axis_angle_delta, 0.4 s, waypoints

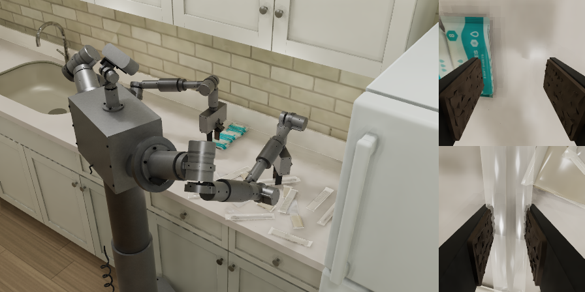R 560 -137 33, -1 0 -100, -41 -91 0, 22. L 494 223 61, 0 1 -100, -94 -33 0, 47. Camera -553 -1268 1275, 48 67 -56, 81 -59 0

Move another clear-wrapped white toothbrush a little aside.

right position: 2.5 1.3 -0.4; rotation: -0.01 -0.02 -1.00 20.4; gripper: 1.8
left position: -0.3 0.1 -0.4; rotation: 0.27 0.84 -0.46 0.2; gripper: 4.7
